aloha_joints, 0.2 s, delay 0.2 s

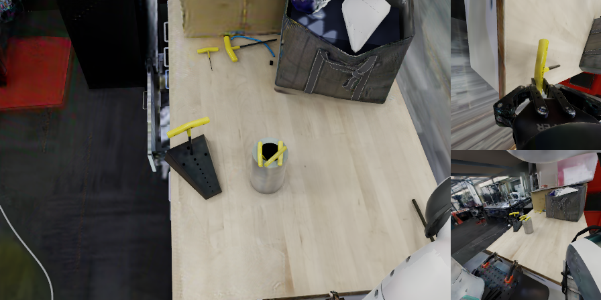R joints -55 33 -13 -127 87 134 -60, 296 -446 47, 66 8 -75, 75 5 66, 21. Camera -76 181 1197, 56 -4 -83, -9 -100 -1
[-0.966, 0.584, -0.225, -2.224, 1.515, 2.338, -1.039, 0.24]

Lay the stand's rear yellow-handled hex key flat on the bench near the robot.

[-0.984, 0.657, -0.209, -2.161, 1.529, 2.301, -1.097, 0.00]
